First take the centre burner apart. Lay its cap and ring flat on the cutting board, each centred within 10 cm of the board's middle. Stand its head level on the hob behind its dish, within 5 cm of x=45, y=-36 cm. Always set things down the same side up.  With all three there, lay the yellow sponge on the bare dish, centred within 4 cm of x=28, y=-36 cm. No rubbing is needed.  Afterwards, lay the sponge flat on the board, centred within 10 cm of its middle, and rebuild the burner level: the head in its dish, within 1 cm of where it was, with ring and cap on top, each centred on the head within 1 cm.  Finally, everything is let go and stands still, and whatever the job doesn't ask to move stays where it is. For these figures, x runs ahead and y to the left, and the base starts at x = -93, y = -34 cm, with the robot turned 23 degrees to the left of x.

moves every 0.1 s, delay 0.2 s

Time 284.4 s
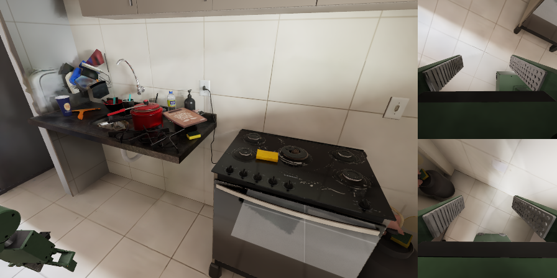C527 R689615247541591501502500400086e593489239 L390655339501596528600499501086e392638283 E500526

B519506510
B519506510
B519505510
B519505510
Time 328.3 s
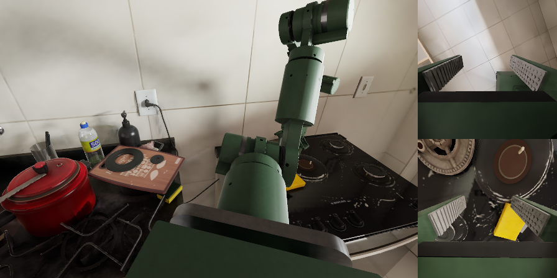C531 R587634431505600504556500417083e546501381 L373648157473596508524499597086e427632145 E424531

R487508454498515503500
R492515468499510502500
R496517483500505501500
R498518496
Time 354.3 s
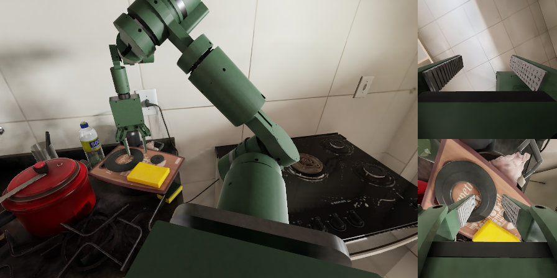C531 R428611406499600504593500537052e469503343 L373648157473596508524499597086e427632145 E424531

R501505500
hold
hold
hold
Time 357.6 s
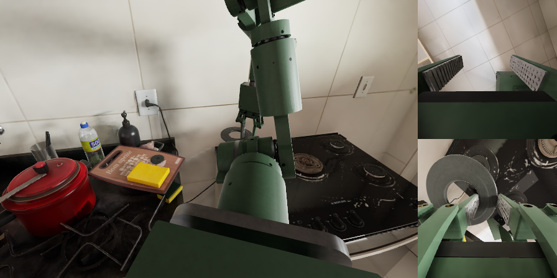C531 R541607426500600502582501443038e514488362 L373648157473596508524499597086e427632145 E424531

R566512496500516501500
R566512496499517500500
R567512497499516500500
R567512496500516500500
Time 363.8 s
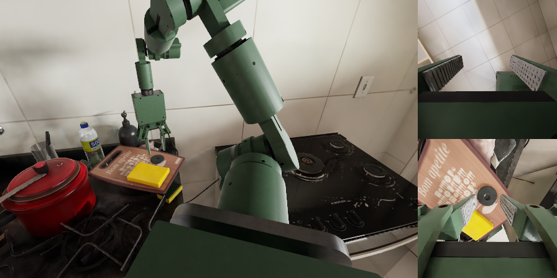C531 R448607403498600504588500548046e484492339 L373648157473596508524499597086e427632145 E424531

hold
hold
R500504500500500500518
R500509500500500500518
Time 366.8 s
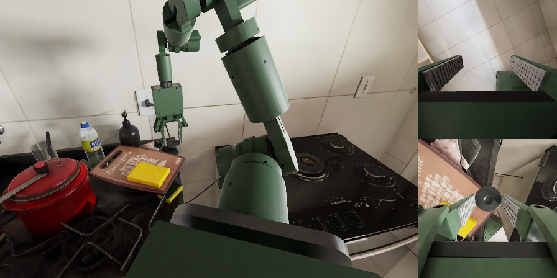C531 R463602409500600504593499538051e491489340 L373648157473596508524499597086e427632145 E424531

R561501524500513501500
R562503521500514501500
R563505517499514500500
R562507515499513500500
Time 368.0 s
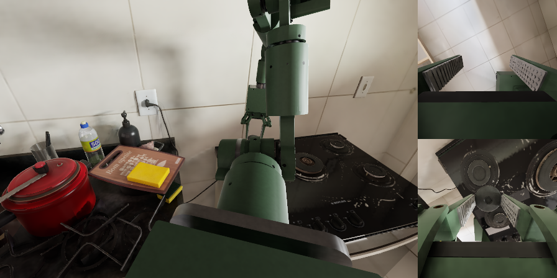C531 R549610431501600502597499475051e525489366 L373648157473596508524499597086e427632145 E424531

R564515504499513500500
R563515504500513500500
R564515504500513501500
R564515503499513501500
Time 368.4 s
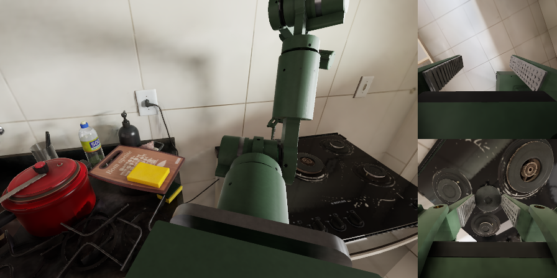C531 R577616433501600501590500456051e539496375 L373648157473596508524499597086e427632145 E424531

R556518503499512500500
R549522504500511500500
R534530502500507500500
R518536501500504500500
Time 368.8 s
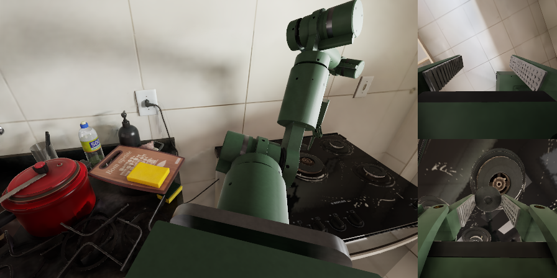C531 R604623434501600500580500440051e554507383 L373648157473596508524499597086e427632145 E424531

R508532500
R502527500
R500519500
R499513499
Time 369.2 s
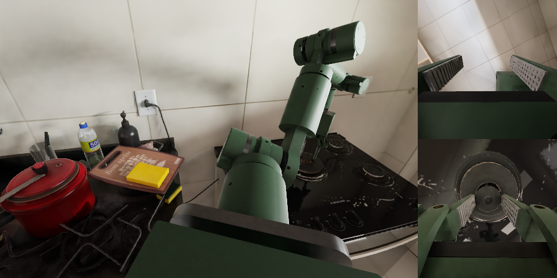C531 R611636435501600500576500436051e561516387 L373648157473596508524499597086e427632145 E424531

R499506500
hold
hold
hold
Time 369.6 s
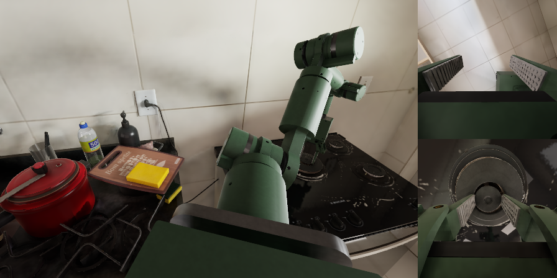C531 R611641434501600500576500436051e562518388 L373648157473596508524499597086e427632145 E424531

R500500500500500500534
R500499500500500500534
R500492500500500500527
R500486500500500500508
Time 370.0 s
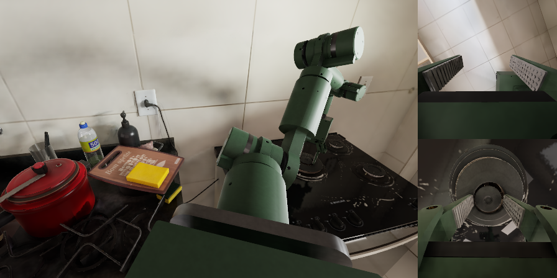C531 R611641434501600500576500436067e562518388 L373648157473596508524499597086e427632145 E424531

R500477499
R500470499
R499465496
R496462492
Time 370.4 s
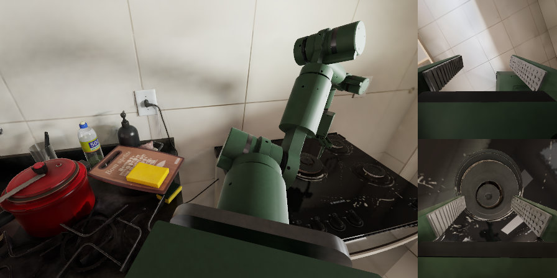C531 R611633434500600500577500436084e561514387 L373648157473596508524499597086e427632145 E424531

R496466492
R497472494
R497479495
R498485497
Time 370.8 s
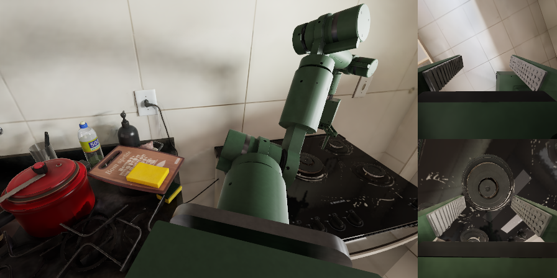C531 R609618431500600500577500436084e557508382 L373648157473596508524499597086e427632145 E424531

R499493499
hold
hold
hold
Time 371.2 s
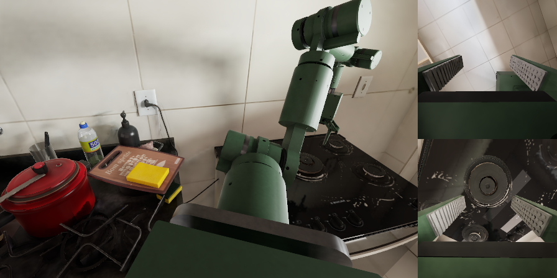C531 R608613430500600500577500436084e555505380 L373648157473596508524499597086e427632145 E424531

hold
hold
hold
hold
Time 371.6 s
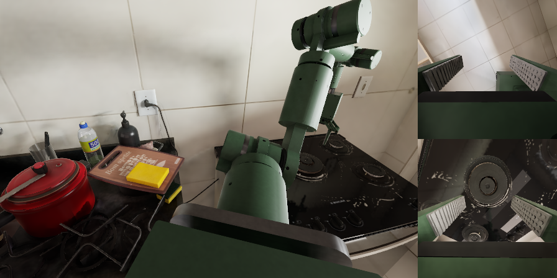C531 R608613430501600500577500436084e555505380 L373648157473596508524499597086e427632145 E424531

hold
hold
hold
hold
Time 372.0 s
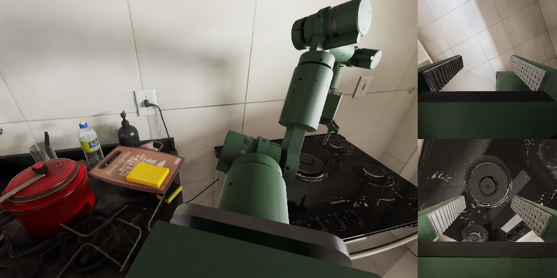C531 R608613430501600500576500436084e555505380 L373648157473596508524499597086e427632145 E424531

hold
hold
hold
hold
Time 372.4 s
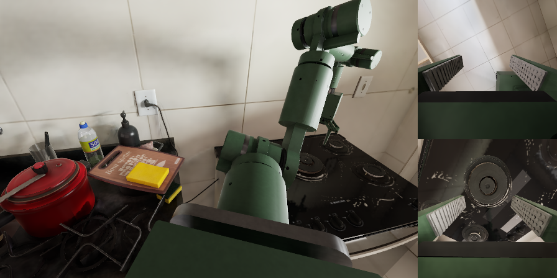C531 R608613430501600500576500436084e555505380 L373648157473596508524499597086e427632145 E424531

done
